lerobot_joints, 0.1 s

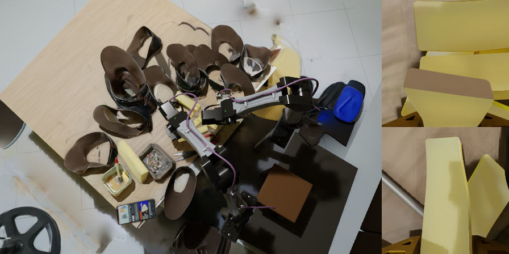R joints 35 102 61 -49 17 91, 273 -102 26, 16 -24 -96, -83 -55 0, 31. L joints -23 124 96 -56 1 9, 398 60 29, 8 -4 -100, -54 -84 -1, 29. Camera 199 292 1251, 13 -22 -97, -86 -51 0
{"right_j1.pos": 34.6, "right_j2.pos": 102.0, "right_j3.pos": 61.2, "right_j4.pos": -49.5, "right_j5.pos": 17.0, "right_j6.pos": 90.8, "right_grip.pos": 33, "left_j1.pos": -23.0, "left_j2.pos": 124.2, "left_j3.pos": 95.7, "left_j4.pos": -56.4, "left_j5.pos": 0.5, "left_j6.pos": 9.4, "left_grip.pos": 31}

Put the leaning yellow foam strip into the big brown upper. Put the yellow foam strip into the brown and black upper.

{"right_j1.pos": 34.6, "right_j2.pos": 102.0, "right_j3.pos": 61.2, "right_j4.pos": -49.5, "right_j5.pos": 17.0, "right_j6.pos": 90.8, "right_grip.pos": 26, "left_j1.pos": -22.9, "left_j2.pos": 123.9, "left_j3.pos": 96.2, "left_j4.pos": -57.1, "left_j5.pos": 0.5, "left_j6.pos": 9.4, "left_grip.pos": 24}
